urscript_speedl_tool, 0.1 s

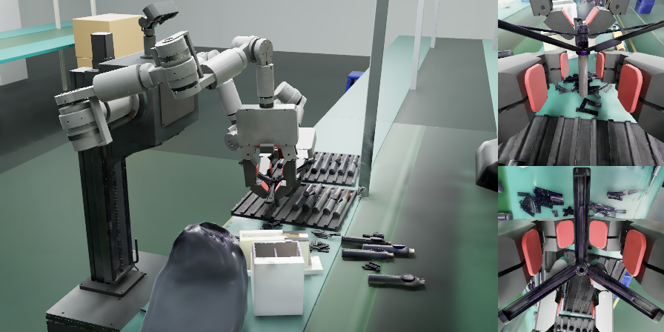R 69 706 1666, 6 100 4, -98 5 18, 3. L 87 715 1743, -23 40 -89, -96 8 28, 56. Camera 852, 0 34 94, 100 0 0

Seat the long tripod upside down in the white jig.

speedl(in_tool([0.005, -0.005, 0.002, 0.00, 0.00, 0.00]), a=5) # right
rq_move(255) # right
speedl(in_tool([0.006, -0.014, -0.047, 0.00, 0.00, 0.00]), a=5) # left
rq_move(25) # left
